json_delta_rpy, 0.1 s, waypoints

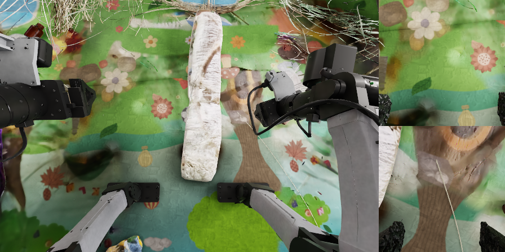R 276 -242 184, 19 6 -98, 34 -94 1, 66. L 271 261 323, 48 2 -87, 3 -100 -1, 94. Camera 145 1 635, 18 -1 -98, 0 -100 1

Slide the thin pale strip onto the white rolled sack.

{"right": {"position": {"x": 17.1, "y": 4.3, "z": -93.7}, "rotation": {"roll": -2.8, "pitch": 10.0, "yaw": 18.1}, "grip": 0.55}}
